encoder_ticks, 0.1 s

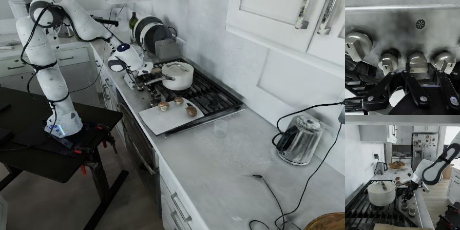R joints 51 -1 -10 -150 34 174 -38, 422 327 44, 29 34 -89, -71 70 4, 38. Camera 905 -755 744, -25 76 -61, 95 31 0
2625,2033,1935,345,2429,4024,1616,38

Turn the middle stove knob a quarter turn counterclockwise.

2628,2035,1923,368,2498,3985,1511,5
